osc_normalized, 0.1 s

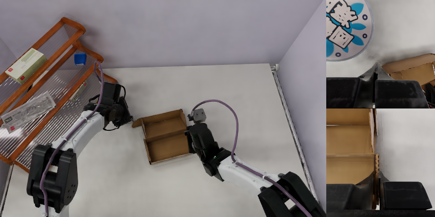R 383 -122 34, 74 16 -65, 22 -98 0, 8. L 474 117 33, 44 -28 -85, 20 -90 40, 0. Camera 58 13 918, 46 -3 -89, -4 -100 1

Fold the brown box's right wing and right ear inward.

[0.000, 0.000, 0.000, 0.000, 0.000, 0.000, 0.91, 0.001, -0.002, 0.002, 0.000, 0.000, 0.000, 1.00]
